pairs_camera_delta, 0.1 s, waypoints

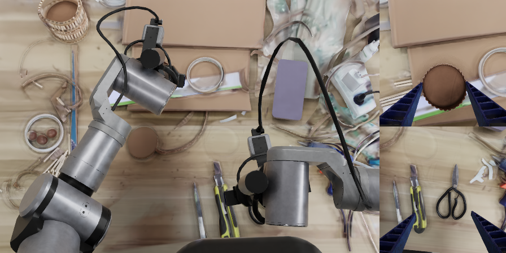R 150 137 1039, -3 10 99, 99 -16 4, 102. L -77 -124 1157, 7 -21 97, 99 14 -4, 76. Camera 1136, 0 -26 -97

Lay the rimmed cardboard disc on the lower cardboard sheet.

R: position x=+1 y=+1 z=+0 rotation rx=+0.0 ry=+0.0 rz=+0.1 grip=+1 | L: position x=+1 y=-2 z=+3 rotation rx=+0.3 ry=+0.0 rz=+0.4 grip=-40
